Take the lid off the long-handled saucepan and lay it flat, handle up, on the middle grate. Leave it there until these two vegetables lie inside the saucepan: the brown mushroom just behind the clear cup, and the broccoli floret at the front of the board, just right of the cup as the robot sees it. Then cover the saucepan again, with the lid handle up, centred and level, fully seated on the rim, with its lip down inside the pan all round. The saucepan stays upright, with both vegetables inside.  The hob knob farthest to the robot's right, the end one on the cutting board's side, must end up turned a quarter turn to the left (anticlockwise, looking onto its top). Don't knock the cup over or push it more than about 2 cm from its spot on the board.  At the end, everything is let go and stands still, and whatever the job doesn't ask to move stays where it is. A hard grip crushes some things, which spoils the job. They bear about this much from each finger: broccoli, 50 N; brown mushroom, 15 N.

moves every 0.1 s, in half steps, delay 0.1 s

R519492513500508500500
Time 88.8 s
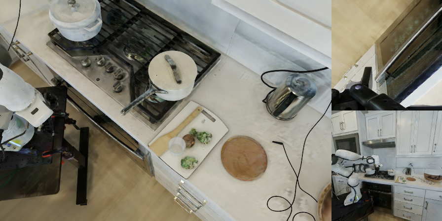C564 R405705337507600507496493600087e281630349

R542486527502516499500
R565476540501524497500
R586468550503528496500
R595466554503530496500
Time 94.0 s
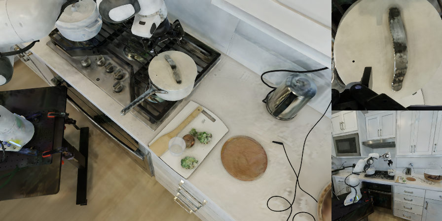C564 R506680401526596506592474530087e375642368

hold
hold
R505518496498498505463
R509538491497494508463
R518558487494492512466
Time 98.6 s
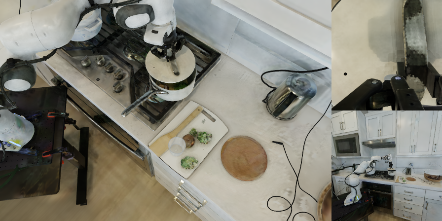C564 R508693402514599503592485537022e385654371

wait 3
R488498521500494500490
R474498539500490500490
R459498562500484500490
R447494574499480498490
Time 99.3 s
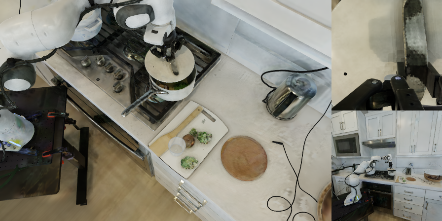C564 R507694404513599504591486538022e384653371

R440492578499478498490
R436490575497478499490
R434492571496478497490
R437492568496478497490
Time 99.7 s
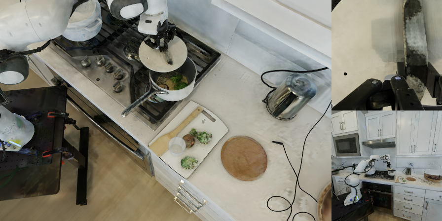C564 R500694417512599506588486546022e379648374

R439494567498476496490
R439496567498476496490
R441496566498476496490
R441496566498476496490
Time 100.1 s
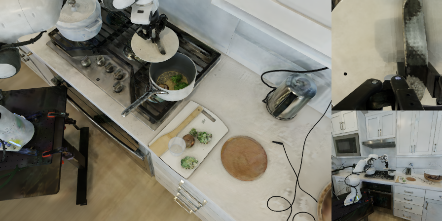C564 R491694428511599507584487553022e374643375

R442494568497476495490
R443494567497476495490
R444492569497476495490
R446492568497476495490
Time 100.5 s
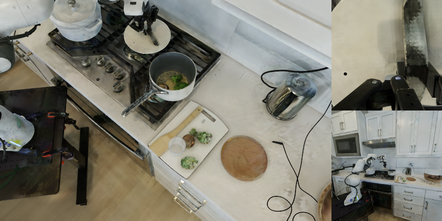C564 R482694440510599508578487561022e370640377

R448494567497476495490
R448498567497476495490
R451510564497476493490
R454520562497478493490
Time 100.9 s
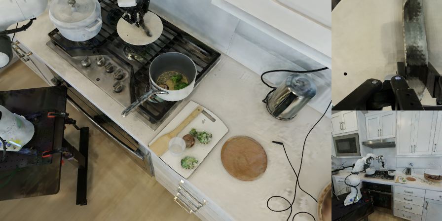C564 R474694451509599510572487568022e367639380

R462540551497480493490
R469554541497482493490
R480568523497486493490
R489578510496488491490
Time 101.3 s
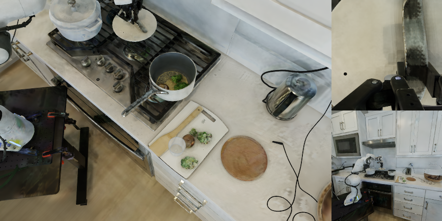C564 R467701461508599511568487573022e365638381

R496582500496490491490
R499580494496492491490
R501554493497492493490
R505546491497492493490
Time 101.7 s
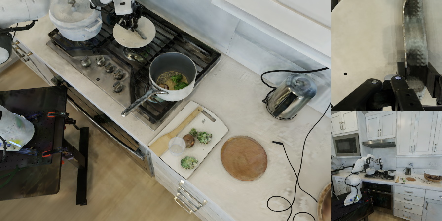C564 R466715463508599511566487574022e365638382

R509538491497494493490
R512536492497494490490
R511532495496494491490
R512528497497494493490
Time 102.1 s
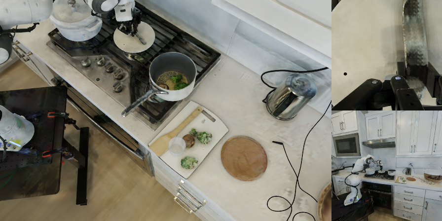C564 R465722462508599511566487574022e365638382

R512524497497494493490
R515520499498494492490
R515518499498494492490
R513518500497494493490
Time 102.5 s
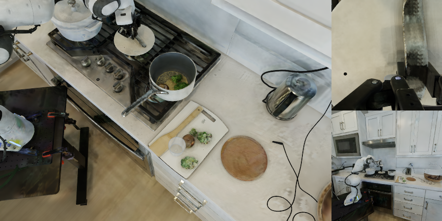C564 R465726462508599511566487574022e365638382

R513516500497494493490
R513516500497494493490
R516510501498494492523
R513506500497494493523
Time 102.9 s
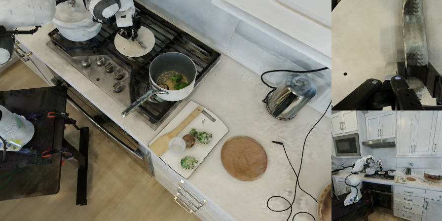C564 R465728462508599511566486574022e366639382

R513506500497494493523
R511506499497494493515
R510508497496494495506
R510508497496494495500
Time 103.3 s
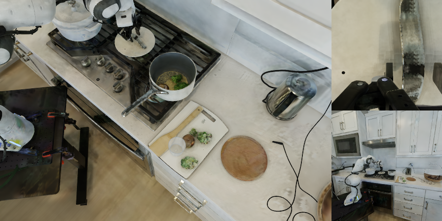C564 R465728462510599511566485574046e366639382

R507508497496494495500
R504508500498496496500
R503508501
R501508502
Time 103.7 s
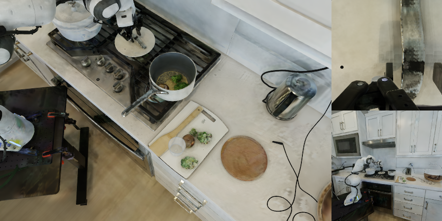C564 R466728461511599510564485575045e366639382

R501504502
hold
hold
hold
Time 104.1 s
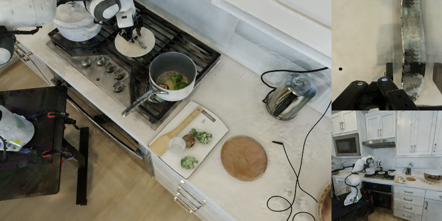C564 R466729462512599510563485576045e366639382

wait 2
R501472497497500504531
R502446495495500504531
R504406489493500508528
R505376482490500511519
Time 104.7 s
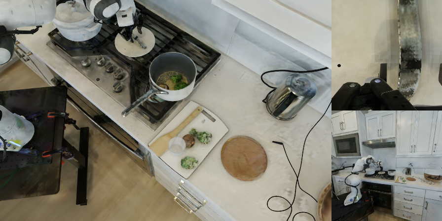C564 R467726462512599510563485576062e366639382

R510362466488500512510
R515360453490500511500
R523386440492498511500
R526412434494498510500
